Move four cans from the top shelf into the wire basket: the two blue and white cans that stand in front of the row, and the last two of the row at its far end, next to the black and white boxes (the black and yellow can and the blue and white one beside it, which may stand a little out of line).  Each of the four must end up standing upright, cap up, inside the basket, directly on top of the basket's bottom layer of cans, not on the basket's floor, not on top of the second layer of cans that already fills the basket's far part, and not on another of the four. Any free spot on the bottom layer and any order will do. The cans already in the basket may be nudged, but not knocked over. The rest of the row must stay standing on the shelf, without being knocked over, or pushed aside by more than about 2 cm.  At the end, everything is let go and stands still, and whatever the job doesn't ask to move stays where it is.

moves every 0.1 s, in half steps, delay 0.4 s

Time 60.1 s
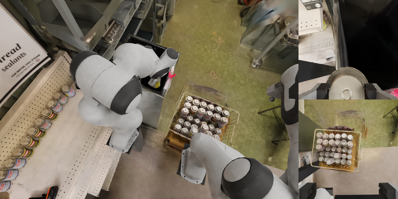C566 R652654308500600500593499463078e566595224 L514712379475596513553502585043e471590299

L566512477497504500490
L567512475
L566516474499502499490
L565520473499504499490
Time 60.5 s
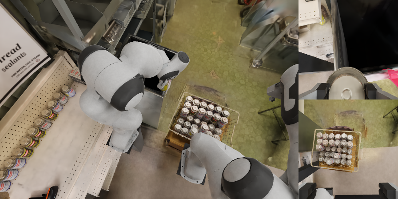C566 R652654308500600500593499463078e566595224 L528713373475596513555503584043e473590304

L562522472
L562526472
L562530472499502501490
L560534471
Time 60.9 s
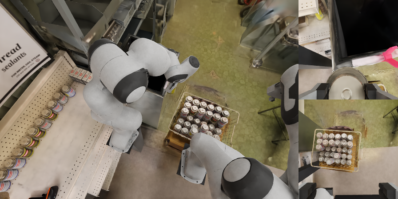C566 R652654308500600500593499463078e566595224 L542716368476596513557503582043e477592311

L556536469497504500490
L553538469
L551542469
L549548471500502500490
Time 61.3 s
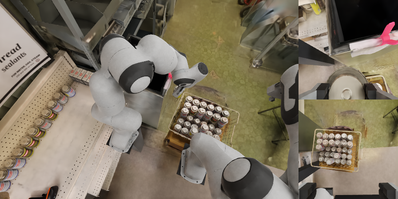C566 R652654308500600500593499463078e566595224 L554722362476596513558503581043e482595321

L546550470499504499490
L543550470
L539554472497502500490
L538556470499504501490
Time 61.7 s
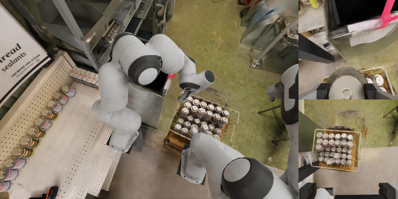C566 R652654308500600500593499463078e566595224 L564731355477596513560504580043e490601330

L535558467e549542514
L535558470499502499490
L532558470499504499490
L531562471
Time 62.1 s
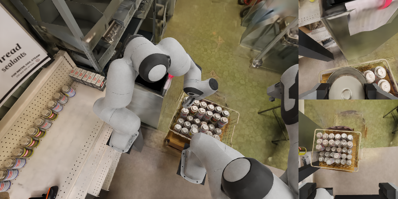C566 R652654308500600500593499463078e566595224 L572742349477597513562505578043e499609336

L529562473499502499490
L531562471
L528562471
L526566475499502499490
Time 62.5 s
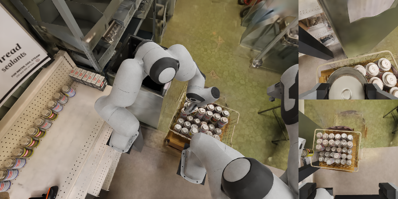C566 R652654308500600500593499463078e566595224 L578754342477597513564505577043e508618338

L526566475
L522566477e541554489
L521568478e542554486
L519570479
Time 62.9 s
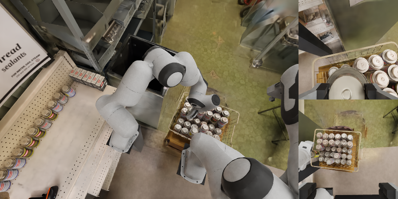C566 R652654308500600500593499463078e566595224 L583766337478597513565504576043e517628339

L518570481
L513572488
L509568489
L506560489
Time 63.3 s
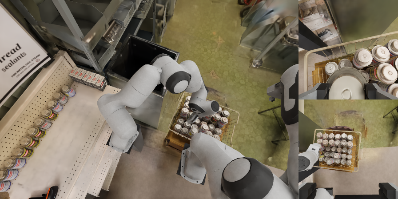C566 R652654308500600500593499463078e566595224 L587780332479597513565504576043e524640338

L504542493
L504532496
L503530494
L502532493
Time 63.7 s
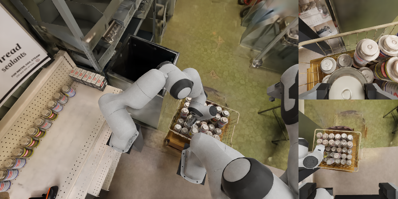C566 R652654308500600500593499463078e566595224 L588794330479597513565504576043e529650337

L502526493
L502518496
L502516496
L500512494
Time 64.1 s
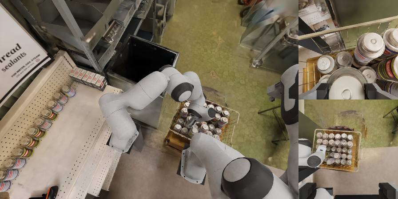C566 R652654308500600500593499463078e566595224 L589800330479597513565504576043e531656336

L500514494
L500514494
L500518494
L500514494
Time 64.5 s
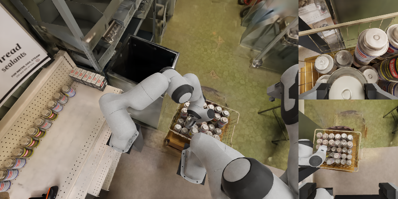C566 R652654308500600500593499463078e566595224 L589803330479597513565504576043e532659335

L502506496e505502490
Le503498492
L499500496
L497500494
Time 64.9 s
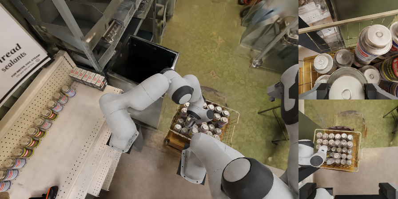C566 R652654308500600500593499463078e566595224 L589805330479597513565504576043e532661335

L497502497
L499500496
hold
hold
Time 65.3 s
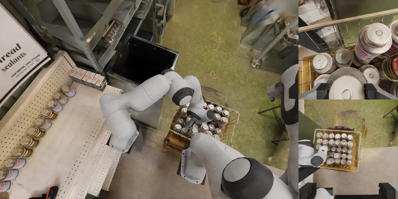C566 R652654308500600500593499463078e566595224 L589805330479597514565504576043e533661334

hold
hold
hold
hold
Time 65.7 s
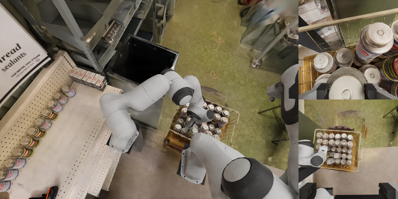C566 R652654308500600500593499463078e566595224 L589805329479597513565504576043e533661334

L500500500500500500522
L500500500500500500522
L500500500500500500519
hold
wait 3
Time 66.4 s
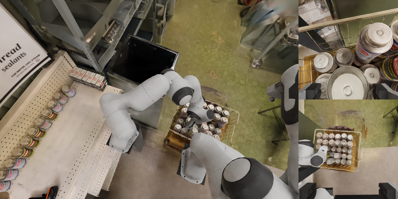C566 R652654308500600500593499463078e566595224 L589805329479597513565504576066e533661334

hold
L500476503
L497448506
L484408515
L469390523
L454390530
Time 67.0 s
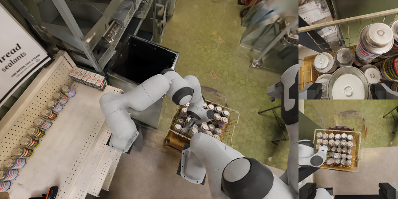C566 R652654308500600500593499463078e566595224 L589804329479597513565504576062e532657335

L446398534
L444402533
L446400534e441404489
L446398534e436404481
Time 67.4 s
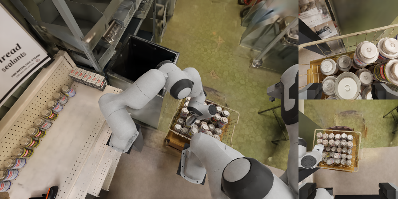C566 R652654308500600500593499463078e566595224 L585784334479597513565504576062e525642337

L445400532
L442404535501502501500
L439406538
L438414536501506501500
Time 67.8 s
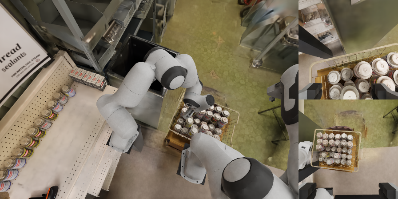C566 R652654308500600500593499463078e566595224 L574763342479597513565504576062e513622337

L435420533501508501500
L428432534500508500500
L424434536500508500500
L430450533500506500500
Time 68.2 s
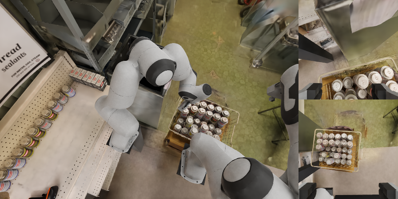C566 R652654308500600500593499463078e566595224 L563744351479597515567504574062e498606330

L438462525500506500500
L448470521500506500500
L443472523500506500500
L438472528500506500500
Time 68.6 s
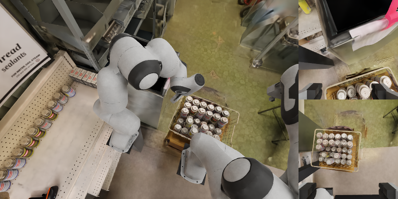C566 R652654308500600500593499463078e566595224 L547730359479596517571503571062e485596321

L440478526500506500500
L438482528501506499500
L437484526501506499500
L435486525
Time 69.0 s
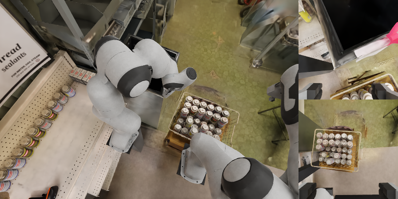C566 R652654308500600500593499463078e566595224 L536725364479596517574504567062e477592312

L435488525500504500500
L435490525
L434492526503504500500
L434492526
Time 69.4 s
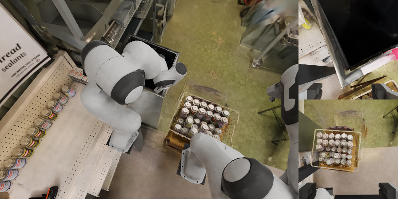C566 R652654308500600500593499463078e566595224 L523721370480596519576503565062e472590306

L435492525
L435492525
L434492523
L431492520
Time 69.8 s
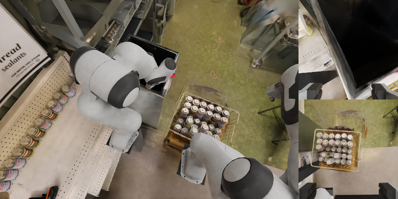C566 R652654308500600500593499463078e566595224 L510719376480596520578503563062e467589301

L433492519
L433492519503498500500
L433494516
L432494515503498500500
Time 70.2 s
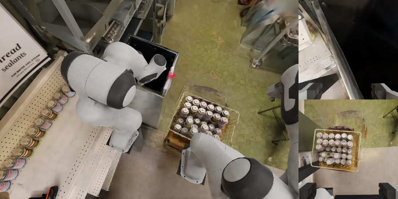C566 R652654308500600500593499463078e566595224 L496718380480596520578503563062e464589299

L430494510501496499500
L429494509501494501500
L430494507501494501500
L432494506503494500500
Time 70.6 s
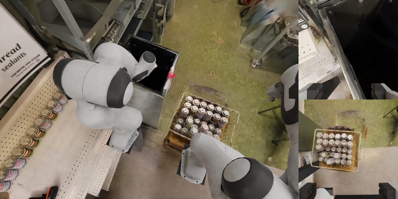C566 R652654308500600500593499463078e566595224 L482717384480596520576503565062e461589296

L431494502501494499500
L431496499500492500500
L431496499501492501500
L431498496501492501500
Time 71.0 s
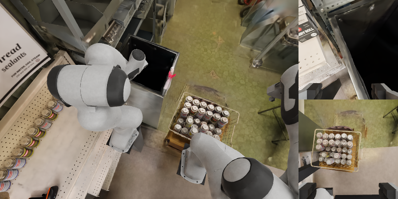C566 R652654308500600500593499463078e566595224 L467715386478596520573502568062e459589294

L431496493503490500500
L431496488501490499500
L431498485503490500500
L431500485501490501500
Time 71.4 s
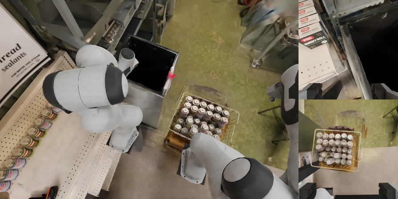C566 R652654308500600500593499463078e566595224 L452715386476595519568503573062e458589293

L434500482501490501500
L434500479500490500500
L433500478501490499500
L434500476503490500500
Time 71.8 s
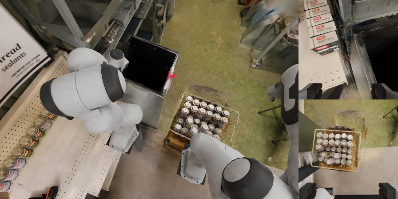C566 R652654308500600500593499463078e566595224 L437714384475595518562502579062e456589291

L437500474501490501500
L437502474501490501500
L436502475500490500500
L434502476501490501500
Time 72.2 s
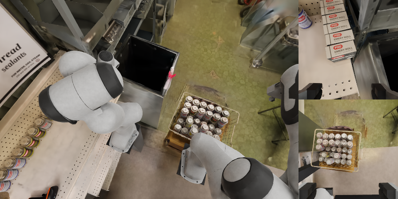C566 R652654308500600500593499463078e566595224 L423714379474595516555501584062e455589290

L436502478501490501500
L434506479501492501500
L431508482500492500500
L431508485501492499500
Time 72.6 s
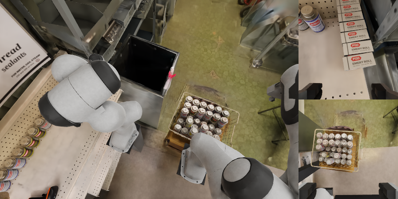C566 R652654308500600500593499463078e566595224 L410715374472595514548501588062e454589290

L432508489501494499500
L432512489501494501500
L432514492501494501500
L434514496
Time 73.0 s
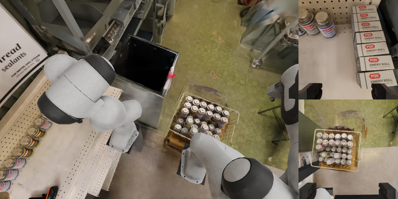C566 R652654308500600500593499463078e566595224 L396716369471595512541501591062e451590295

L432514498500498500500
L432516500
L433520505
L433522508501498499500
